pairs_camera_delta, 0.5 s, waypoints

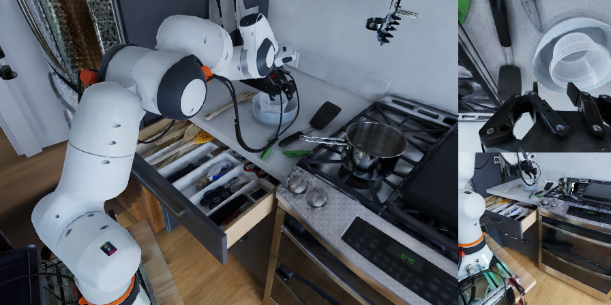R 202 -213 1131, 42 47 78, -64 -45 62, 52. Camera 720, -1 -75 -66

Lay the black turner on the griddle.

position x=+29 y=+72 z=-48 rotation rx=+3.9 ry=+0.6 rz=-0.7 grip=+1
